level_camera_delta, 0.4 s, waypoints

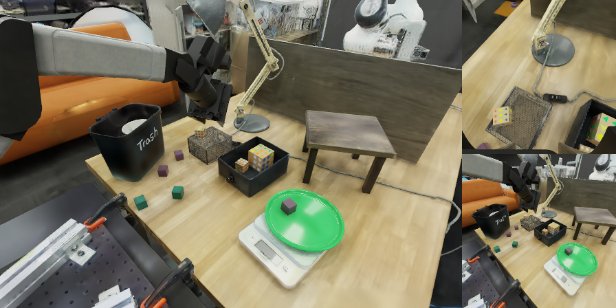R -52 323 592, 21 66 72, 95 3 -31, 53. Camera 473, 0 59 81, 100 0 0

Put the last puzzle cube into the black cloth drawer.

R452525537492469503499
